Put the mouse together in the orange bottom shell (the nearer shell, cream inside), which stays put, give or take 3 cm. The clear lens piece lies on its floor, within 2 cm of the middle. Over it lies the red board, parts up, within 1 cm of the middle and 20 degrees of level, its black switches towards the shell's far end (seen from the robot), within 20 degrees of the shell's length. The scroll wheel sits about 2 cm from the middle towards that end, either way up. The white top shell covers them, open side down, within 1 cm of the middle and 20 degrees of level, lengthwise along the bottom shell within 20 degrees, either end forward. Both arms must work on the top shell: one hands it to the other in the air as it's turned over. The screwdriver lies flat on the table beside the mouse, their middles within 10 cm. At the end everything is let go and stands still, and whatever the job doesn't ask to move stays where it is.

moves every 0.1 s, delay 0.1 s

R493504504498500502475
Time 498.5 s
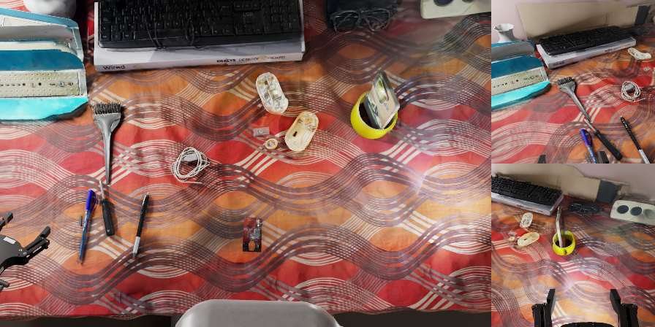C575 R609706289466556575592501540071e598699173 L399739283531558576593498463071e429710170

R486509509497499503475
R472516518495498506484e513494507
R462522524492498508500e518496513
R456527524490497508500
R455524526491497508500
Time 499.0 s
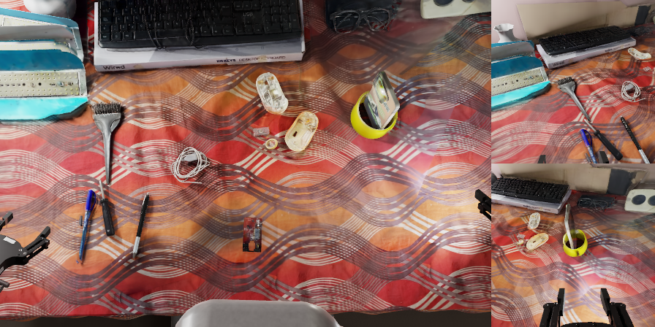C575 R598714296461560570591514539046e602699177 L399739283531558576593498463071e429710170

R454524527492497506500
R454523527493497504500
R452522525493497503500e513512535
R452521525493497502500e511512538
R453524523493498500500
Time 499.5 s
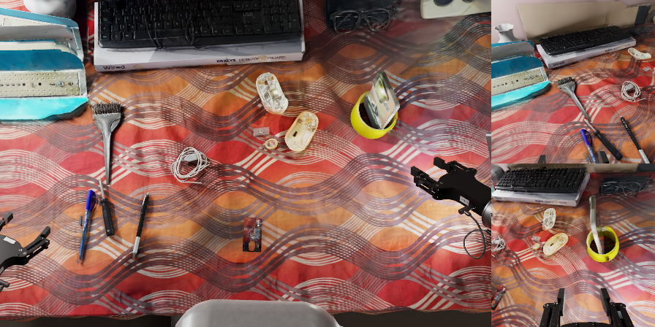C575 R576727308454566559588528538046e608706193 L399739283531558576593498463071e429710170

R453522524494498499500
R452521523495498499500e508506542
R454523521494499497500
R454523521494500497500
R452521522495501497500
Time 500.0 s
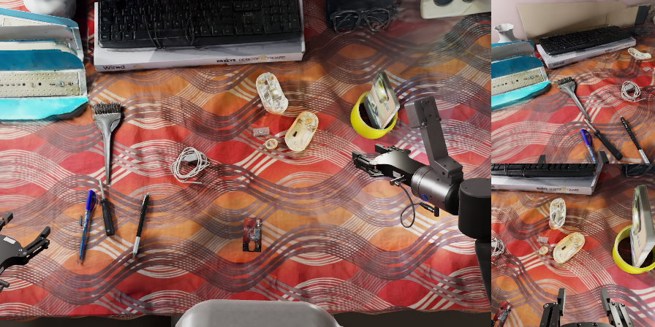C575 R553741319456575550589529534046e608713214 L399739283531558576593498463071e429710170

R451521521494502496500e476519549
R449521520494503495500e467519550
R450520521494504493500
R447520520492504492500
R446519520492505490500e454504556
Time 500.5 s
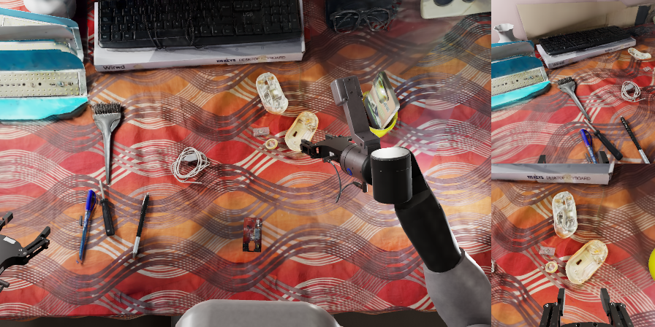C575 R531754328470585542595521524046e594721238 L399739283531558576593498463071e429710170

R447518520493507488500e484473575
R456515517495506487500
R473512519497505484500
R486506518500503488500
R492500516502501492500
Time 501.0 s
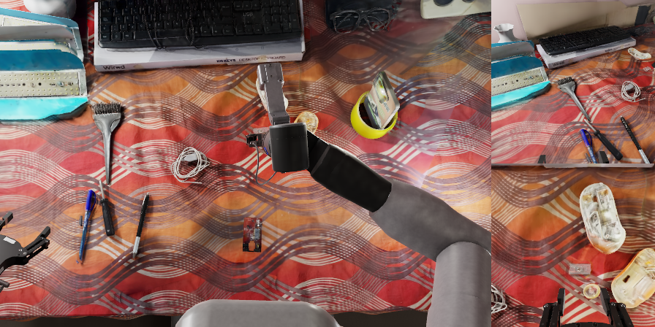C575 R508764334492594533599505510046e583708270 L399739283531558576593498463071e429710170

R494501505500501497500e493484515
R498499503e498489509
R501498503
hold
hold
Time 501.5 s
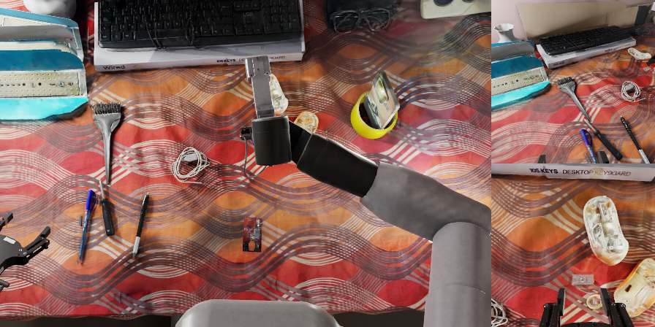C575 R506764336497594534600500510046e580701277 L399739283531558576593498463071e429710170

hold
R501507503
R501513505
R502518507
R500521507e495493506
R500516504e497490508
R501507505
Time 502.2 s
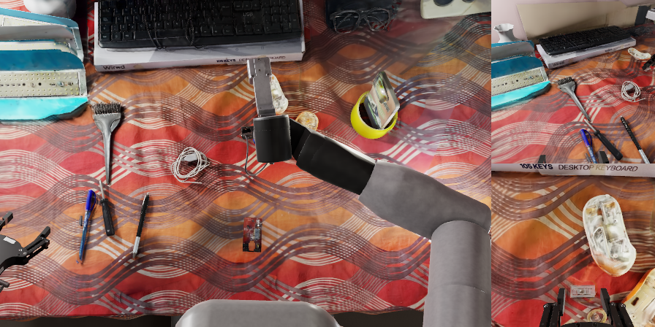C575 R507772339496594534600501509046e579701277 L399739283531558576593498463071e429710170

R499502503
hold
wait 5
R500501500
R499502500
R499503499
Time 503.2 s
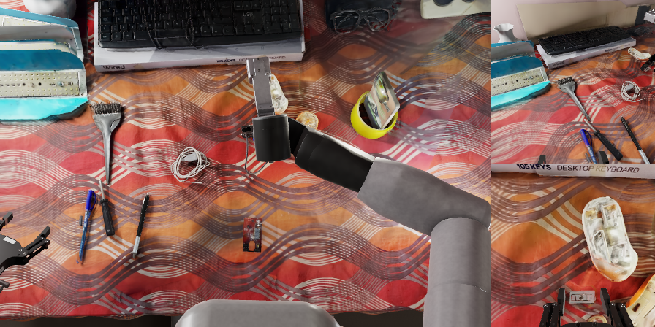C575 R507773340497594534600500510046e578699279 L399739283531558576593498463071e429710170

R499503499e499492505
R500504499e500491506
R500500500
R500500500
hold
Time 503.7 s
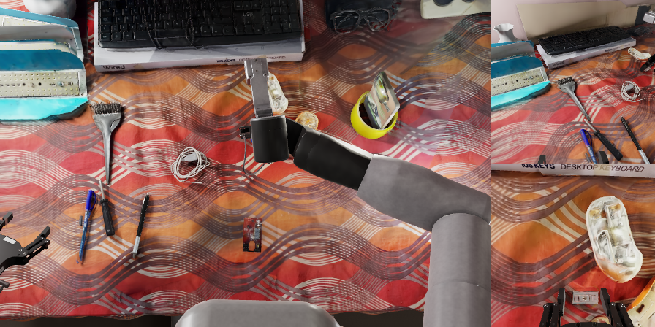C575 R506774340496594534600500510046e578697280 L399739283531558576593498463071e429710170

hold
R500501500500500500460
R500501500500500500460
R500500500500500500467
R500500500500500501468
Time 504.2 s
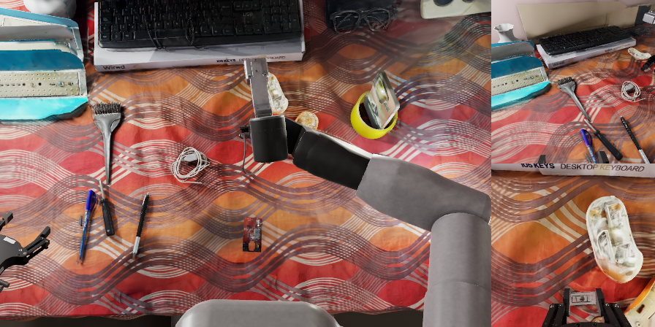C575 R506774340497594534600500510032e578697280 L399739283531558576593498463071e429710170

R500500500500500501468
hold
hold
hold
R500493500
R500486499
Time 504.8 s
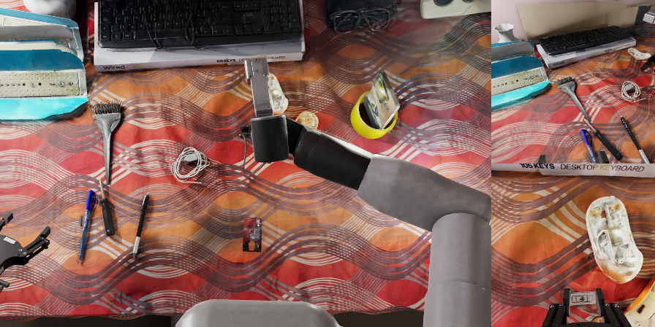C575 R506773340496594534600501510032e579697280 L399739283531558576593498463071e429710170

R503476500500497500490
R507470501501494500490
R519479502501485499490e529476501
R528491500501476499490e538475495
R540499500501473498490
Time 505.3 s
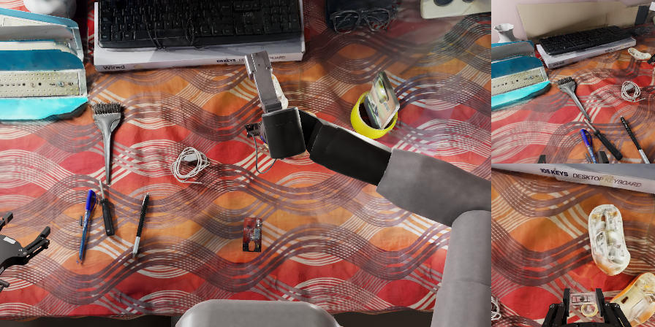C575 R509764339490594533596501527033e586691280 L399739283531558576593498463071e429710170

R541502498500471499490
R538504498500475499490
R534503498499480498490
R522502498499487499490
R515501501500493499490
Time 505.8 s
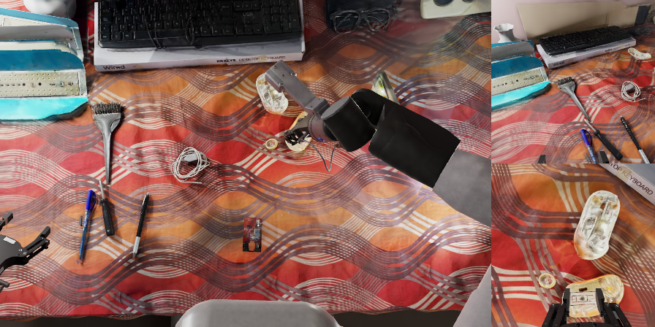C575 R525765338477594525575500566033e602682275 L399739283531558576593498463071e429710170

R508501501500497499490
R504500501
hold
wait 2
R502503501
R501507501
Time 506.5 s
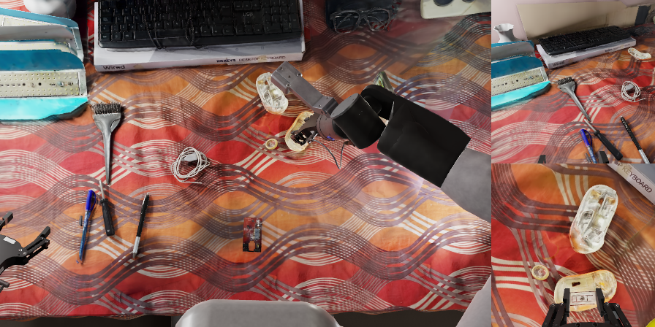C575 R528766338476594524572500570033e603680274 L399739283531558576593498463071e429710170

R500512500501501500490
R499517498
R500515498
R499511498
R498506499
